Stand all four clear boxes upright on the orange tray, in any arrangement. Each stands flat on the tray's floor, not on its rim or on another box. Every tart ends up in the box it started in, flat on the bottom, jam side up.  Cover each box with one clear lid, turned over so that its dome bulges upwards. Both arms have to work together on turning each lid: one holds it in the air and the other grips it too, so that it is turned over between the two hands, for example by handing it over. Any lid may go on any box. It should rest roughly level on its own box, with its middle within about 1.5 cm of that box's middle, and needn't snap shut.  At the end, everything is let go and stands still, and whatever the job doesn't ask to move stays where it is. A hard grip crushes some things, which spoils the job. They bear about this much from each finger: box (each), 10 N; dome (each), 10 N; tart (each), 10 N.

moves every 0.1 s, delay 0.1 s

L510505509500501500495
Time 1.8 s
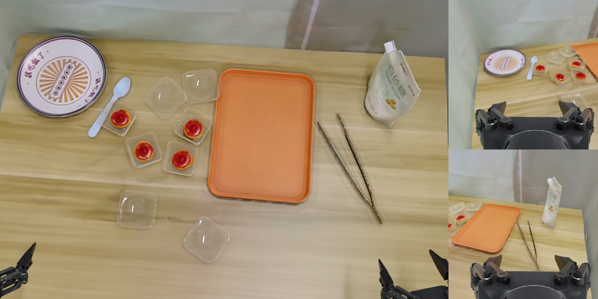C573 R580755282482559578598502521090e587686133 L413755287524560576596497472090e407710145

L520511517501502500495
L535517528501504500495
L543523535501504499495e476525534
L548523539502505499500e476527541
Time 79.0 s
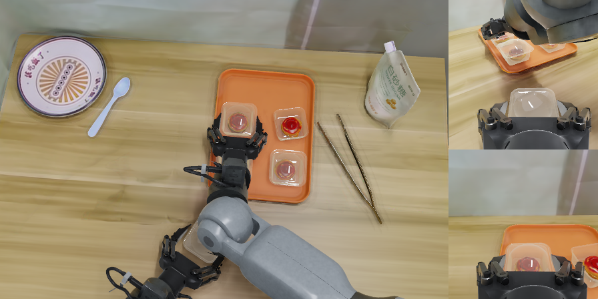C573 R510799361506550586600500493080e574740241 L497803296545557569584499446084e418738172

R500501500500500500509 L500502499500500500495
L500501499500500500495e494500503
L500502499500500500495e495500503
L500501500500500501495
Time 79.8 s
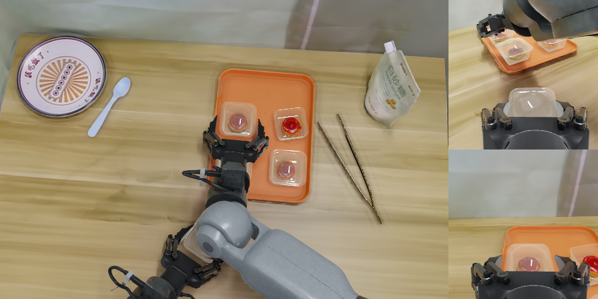C573 R509794356506550586600500493089e576740239 L497803296545557569584499446078e416739173

R499473484 L499489500e487499505
R500479489 L500478500
R501489494 L502469501
R501496498 L502469500
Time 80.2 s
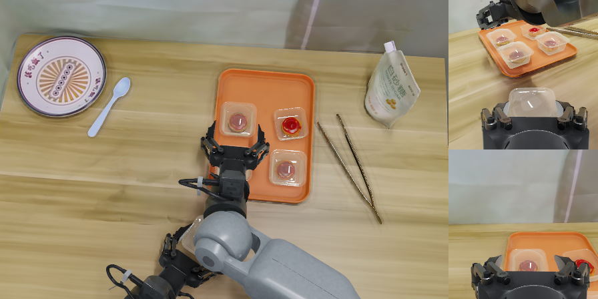C573 R509786351506550587600500493089e579740237 L497797296545557569584500446078e414738174

L501480500
L500491501
hold
hold
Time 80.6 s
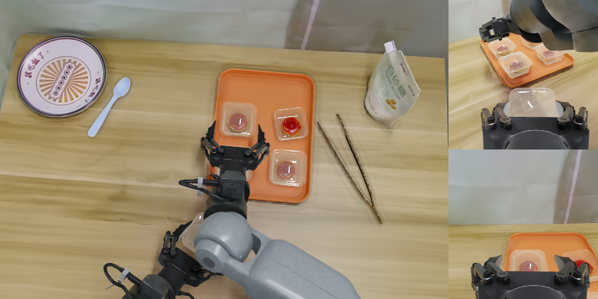C573 R509786351506550586600500493089e579740237 L497793296545557569584499446078e413738173

hold
hold
hold
hold
hold
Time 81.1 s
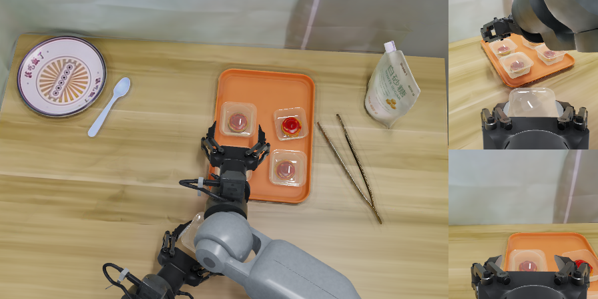C573 R509786351506550586600500493089e581739236 L497792296545557569584499446078e412737173

R497492495497499507500 L497486504504501495500
R493483489495498513500 L493472509508502490500
R491468485493497521500 L485457515513503485500
R489462479490496528500 L483445518516504480500
R492455479490496530500 L479442520517504480500
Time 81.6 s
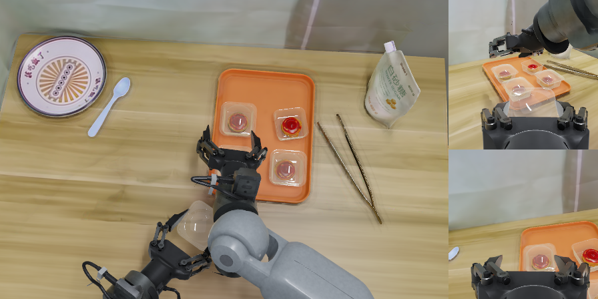C573 R503776344485559579595530496089e587737232 L494774301559532574580489441078e405734172

R493455479490496529500 L478442520518504480500
R493456479490497529500 L478444520518504480500
R493456479490497530500 L478445521518503480500
R493458479489497529500 L479444522518503479500e508514519
